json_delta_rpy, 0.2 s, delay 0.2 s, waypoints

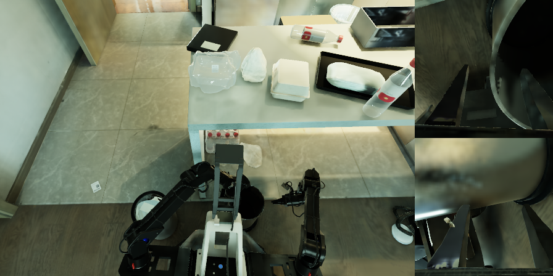R 281 -308 175, -3 91 -40, 14 -40 -91, 44. L 260 -44 297, 14 -2 -99, -20 -98 0, 44. Camera -112 43 1477, 54 4 -84, 5 -100 -1

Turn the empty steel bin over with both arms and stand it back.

{"right": {"position": {"x": 0.1, "y": 0.0, "z": 0.2}, "rotation": {"roll": 0.0, "pitch": 0.2, "yaw": 0.0}, "grip": 0.45}, "left": {"position": {"x": 3.0, "y": 0.4, "z": -10.1}, "rotation": {"roll": -0.1, "pitch": -0.2, "yaw": 0.0}, "grip": 0.00}}
